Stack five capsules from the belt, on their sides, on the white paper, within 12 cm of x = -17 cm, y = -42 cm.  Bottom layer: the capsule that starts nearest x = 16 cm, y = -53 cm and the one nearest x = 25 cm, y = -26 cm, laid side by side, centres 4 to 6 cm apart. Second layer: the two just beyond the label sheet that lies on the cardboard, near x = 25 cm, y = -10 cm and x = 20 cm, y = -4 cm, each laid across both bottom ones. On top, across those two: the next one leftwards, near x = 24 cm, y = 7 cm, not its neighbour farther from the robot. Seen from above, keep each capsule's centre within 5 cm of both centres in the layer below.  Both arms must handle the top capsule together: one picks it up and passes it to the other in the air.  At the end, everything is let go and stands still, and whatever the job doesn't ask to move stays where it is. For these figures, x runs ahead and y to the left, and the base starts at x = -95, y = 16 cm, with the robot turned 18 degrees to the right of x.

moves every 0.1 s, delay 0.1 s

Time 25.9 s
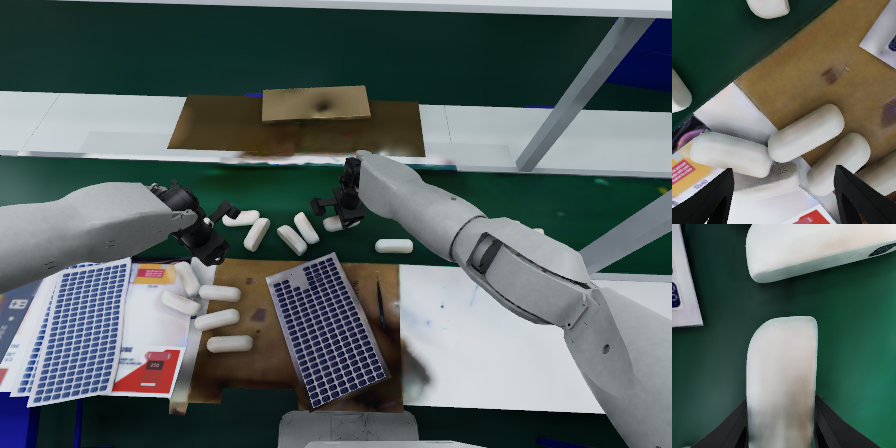C560 R502708371482598493468501595037e567618289 L422687335501600501577500437060e367573261 E500560

R525479482500496501490
R529488479500496500490
R531497475499496499490
R530501473499496500490
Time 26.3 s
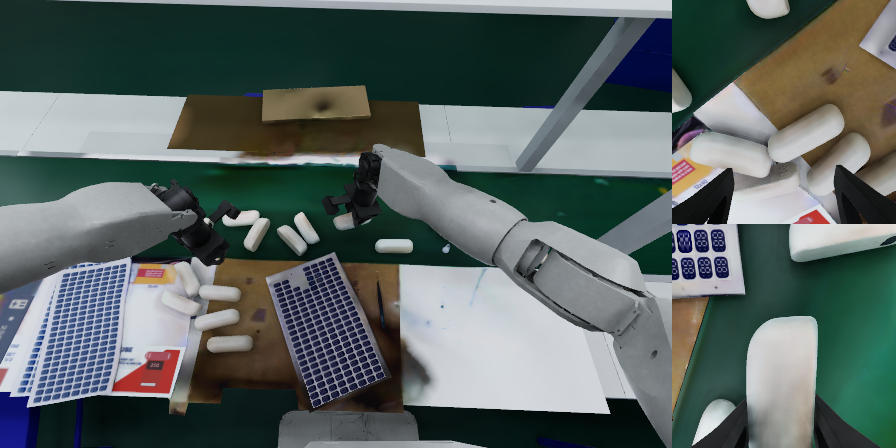C560 R512699365481598493463499593037e586618286 L422687335501600501577500437060e367573261 E500560

R529502474500495500490
R529502475500495500490
R529502475500495499490
R528501476500494500490
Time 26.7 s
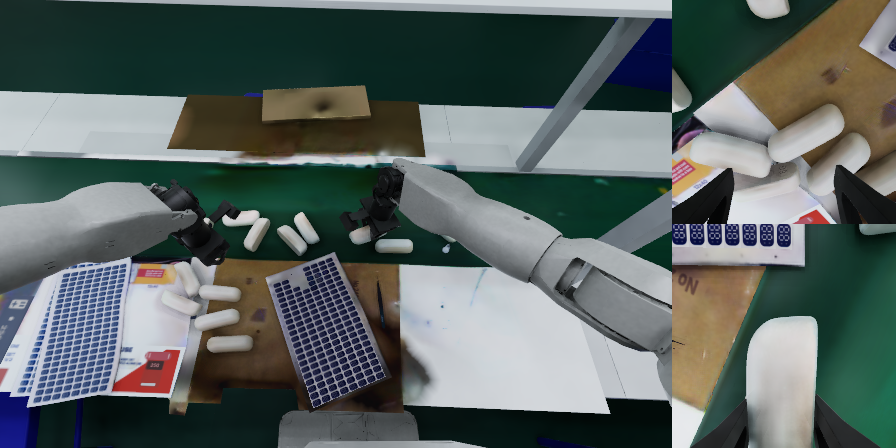C560 R522701355482598492457500590037e600619280 L422687335501600501577500437060e367573261 E500560

R528500475500494500490
R529500476499494500490
R529500476500494500490
R529501476500494500490
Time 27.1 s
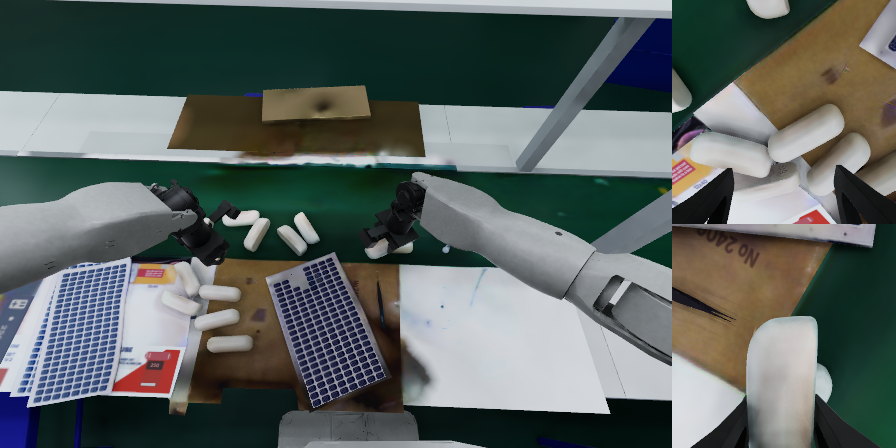C560 R531702347483598490450500587037e610618274 L422687335501600501577500437060e367573261 E500560

R528501475500494500490
R528502475500495499490e526496479
R528501475500495499490e525496478
R527502472499494500490
